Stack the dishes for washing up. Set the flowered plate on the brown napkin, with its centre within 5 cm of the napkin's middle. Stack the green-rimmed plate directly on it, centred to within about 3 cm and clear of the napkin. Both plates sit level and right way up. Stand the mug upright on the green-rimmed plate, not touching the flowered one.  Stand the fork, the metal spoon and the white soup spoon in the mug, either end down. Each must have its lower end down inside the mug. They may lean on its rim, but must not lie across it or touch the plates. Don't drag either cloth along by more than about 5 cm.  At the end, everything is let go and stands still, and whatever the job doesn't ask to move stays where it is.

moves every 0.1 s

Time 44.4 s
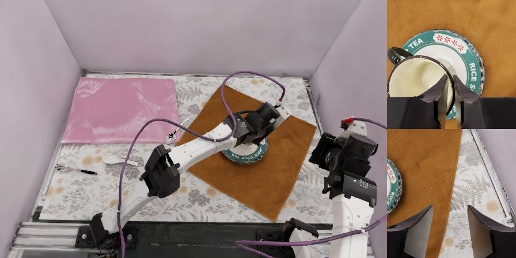C558 R611670331530559575593501462049 L568687358554568549559510420009

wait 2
L497506503
L495513507
L494518507
L491519507
L492511507
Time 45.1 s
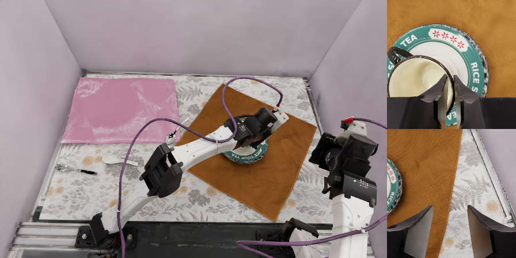C558 R611670331530559575593501462049 L567696358553570547558511419009

L495504507
L496499506502499497492
L494503504
L492503502
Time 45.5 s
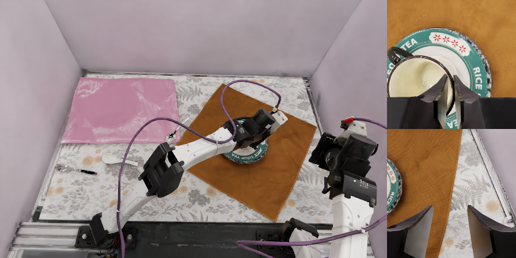C558 R611670331530559575593501462049 L569697360555567549558511419009

L491503501
L490503501
L489503500497499502492
L489504500497498502492
